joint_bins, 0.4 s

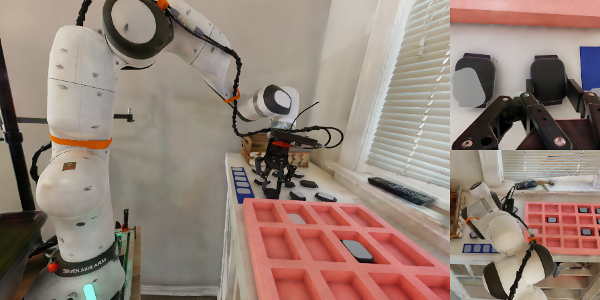R joints 10 8 -7 -110 -16 100 -62, 508 -50 25, -30 -32 -90, -91 38 17, 44. Camera 150 -474 286, 39 89 -26, 92 -38 7

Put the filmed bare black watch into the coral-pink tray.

130 128 125 128 129 128 128 11
